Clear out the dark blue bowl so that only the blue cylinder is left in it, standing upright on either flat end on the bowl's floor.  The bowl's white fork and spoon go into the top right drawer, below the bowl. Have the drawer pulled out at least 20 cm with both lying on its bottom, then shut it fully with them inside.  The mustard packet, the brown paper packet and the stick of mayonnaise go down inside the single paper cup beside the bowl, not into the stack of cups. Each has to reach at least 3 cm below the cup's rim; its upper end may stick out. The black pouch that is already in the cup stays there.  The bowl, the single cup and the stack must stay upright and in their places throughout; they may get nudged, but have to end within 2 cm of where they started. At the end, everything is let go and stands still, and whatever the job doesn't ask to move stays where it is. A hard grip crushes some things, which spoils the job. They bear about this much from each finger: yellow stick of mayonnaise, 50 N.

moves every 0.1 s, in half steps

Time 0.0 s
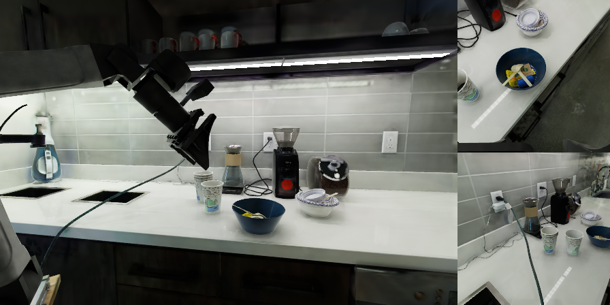C506 R481521359563568537551500414073

R513522499507504504500
R525544497511508509500
R537570498516512515493
R544586498520514520493
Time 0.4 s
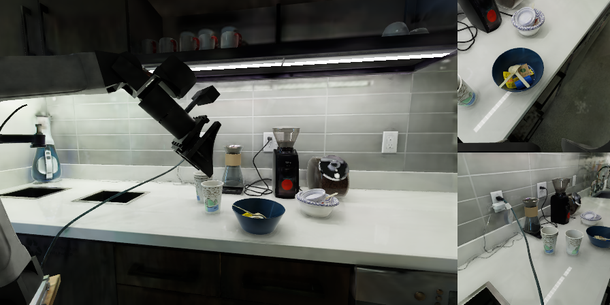C506 R484527358563568538547505412065

R547588504525514521500
R551590509525514521496
R553592510526514522494
R553590510527514520500
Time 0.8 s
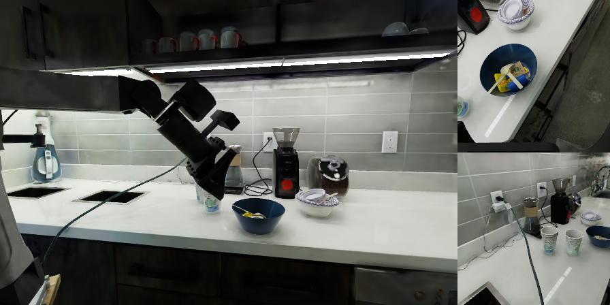C506 R492539357560570540538519409057

R537564509522510514500
R534564510522510514495
R538568510524510515495
R547586504525514521500
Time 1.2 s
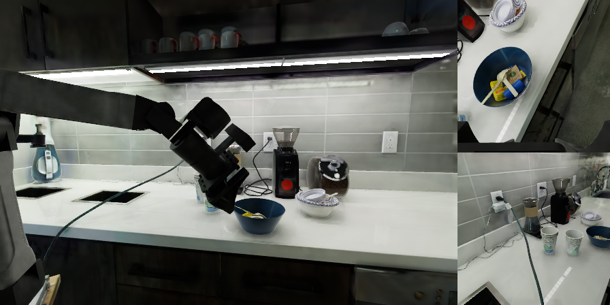C506 R498547357559568543531530410052

R548602500524516525496
R544602502525516523495
R543596504526514522500
R529566507521510516500
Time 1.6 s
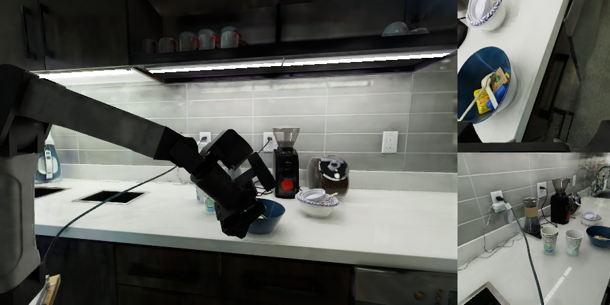C506 R506562357555570545519542411048

R533566504521510516494
R533570504522512517494
R539588502525514521500
R540602497525516523496
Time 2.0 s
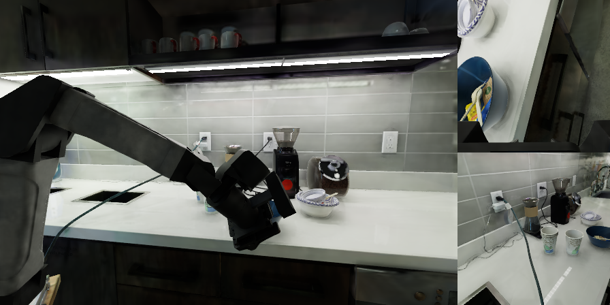C506 R512570357554569549511552415040

R540602497527516525495
R539596499528516523500
R540592504526516522500
R543586507526514519500
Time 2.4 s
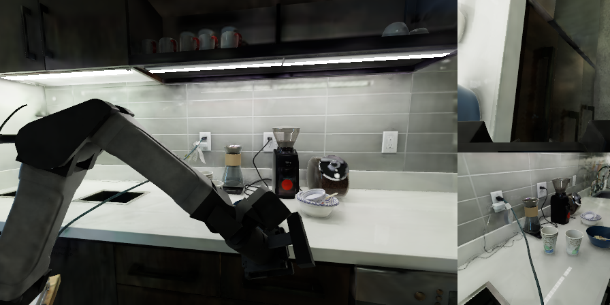C506 R518586356550569552497561421037

R546574510524512515500
R547568519520510510495
R546568525517508506495
R534552522511506505500
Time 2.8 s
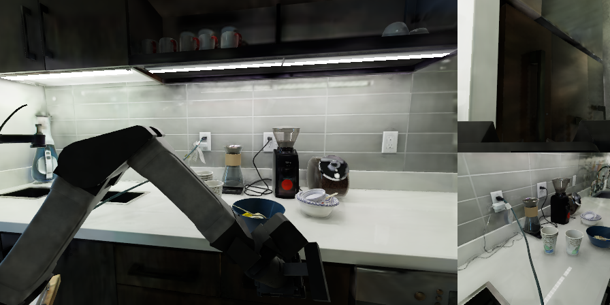C506 R526597358550568554490567426030

R526554526507504504500
R523552527505502503500
R522550529
R515552529
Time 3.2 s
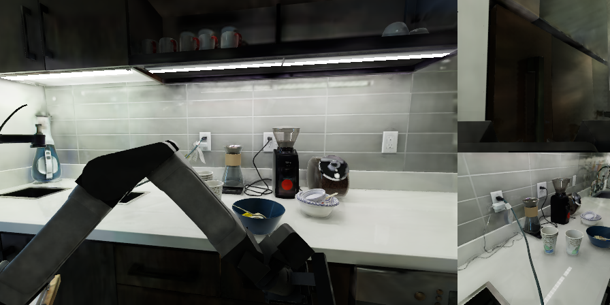C506 R530603361551566556489569428030

R510550525
R510546521
R509542515
R503536509
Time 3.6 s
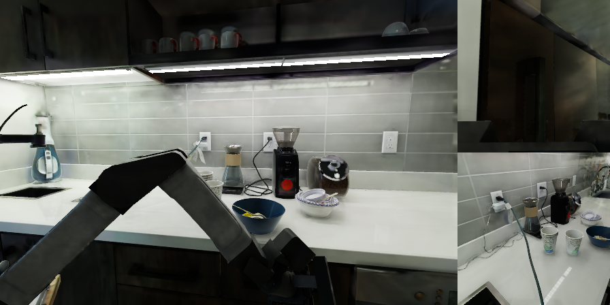C506 R532606364550565556490569429030

R502534508498502506500
R501536510498502506500
R501538513498502506500
R500542514498502506500
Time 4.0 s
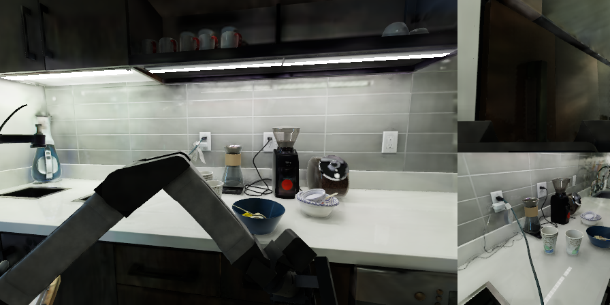C506 R534607365551565556490569429030

R498542511500502507500
R496536507500502507500
R495532504498502506500
R493528503498502506500
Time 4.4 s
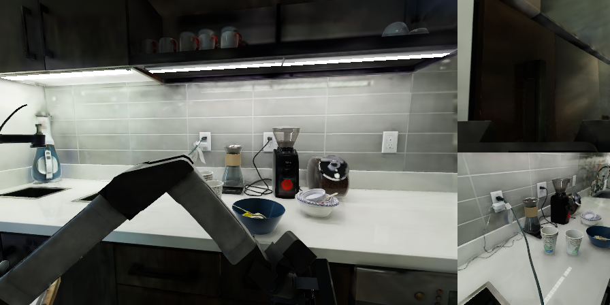C506 R535609366551565556490570429030

R494526501498502506500
R493528503498502506500
R493528503498502506500
R492526502498500506500
R492518502
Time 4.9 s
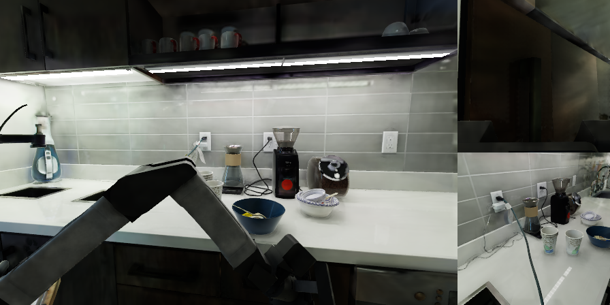C506 R534611367550566556488569429030

R496508500
hold
hold
hold
R500498500499500502470
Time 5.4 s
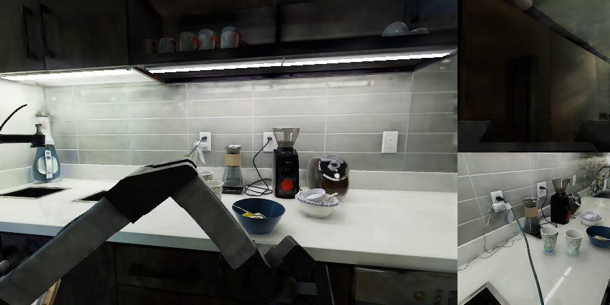C506 R534612367550567556488569429024

R500498500499500502470
R498500499499500502483
R498502496499502502488
R498502496499502502488
R498502496499502502488
R493502470
R489502443
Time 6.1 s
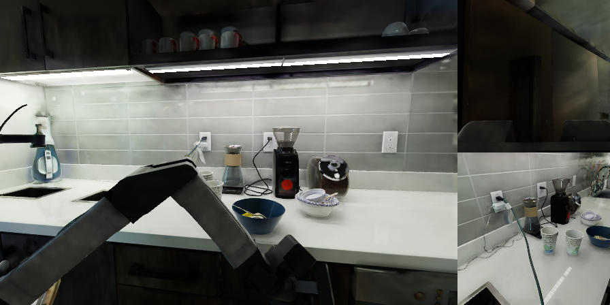C506 R534612367550566556488569429012

R482504422
R477504395
R475502387
R475504379
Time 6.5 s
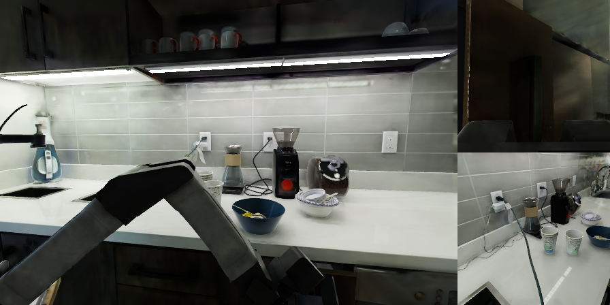C506 R533612358549565558489571430012

R474502381
R477502395
R477502392
R477500388
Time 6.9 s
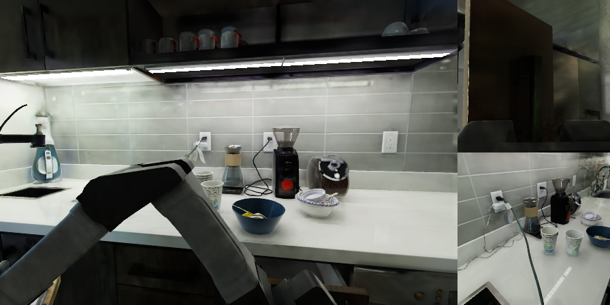C506 R531612346549565558489571430012

R479500396
R478500391
R478500386494502501490
R478500393496502500490
